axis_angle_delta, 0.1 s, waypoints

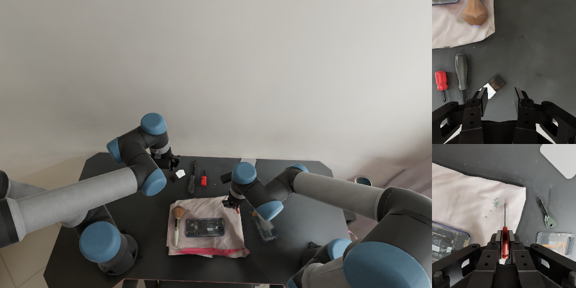R 205 -56 67, -1 0 -100, 42 -91 0, 8. L 312 245 161, -1 0 -100, 0 100 0, 36. Camera -177 32 1065, 57 1 -82, 5 -100 2

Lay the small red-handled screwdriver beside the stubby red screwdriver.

right position: 3.6 2.5 -0.1; rotation: 0.00 0.00 -1.00 8.6; gripper: 0.0
left position: 0.0 0.0 0.0; rotation: -0.56 -0.18 0.81 0.8; gripper: 3.6
